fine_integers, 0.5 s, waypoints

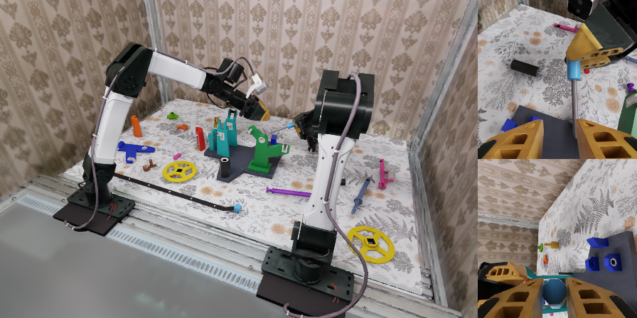R 443 -163 151, 63 72 -29, 2 -39 -92, 15. L 432 -60 167, 23 -86 -46, -93 -33 15, 25. Camera -405 -304 598, 76 31 -58, 38 -92 0
44284,-16339,15102,-18767,4248,-6796,1543,43226,-6040,16718,18661,-11937,9867,2523

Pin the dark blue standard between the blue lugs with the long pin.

40813,-18006,20288,-19471,3450,-6663,0,40828,47,19655,19557,-12937,8889,2716
